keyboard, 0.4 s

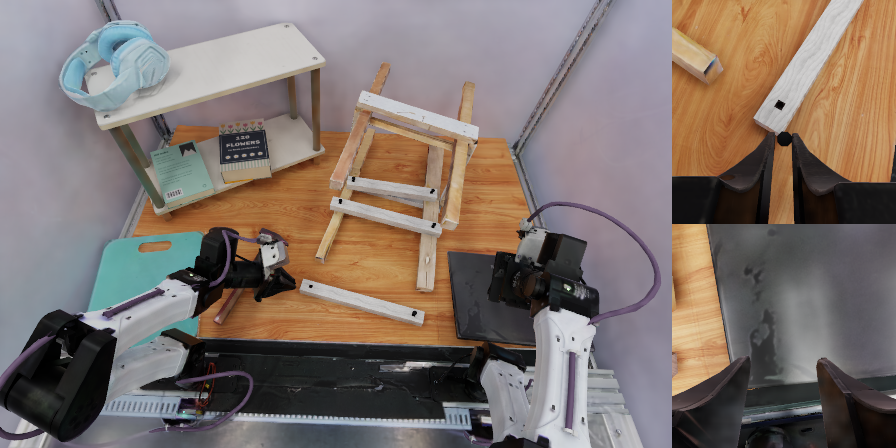R 380 718 323, 11 82 56, 98 0 -20, 52. L -80 772 366, 89 40 21, 24 -3 -97, 9. Camera 846, 2 82 57, 100 -3 0

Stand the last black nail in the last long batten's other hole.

L> a1 x9
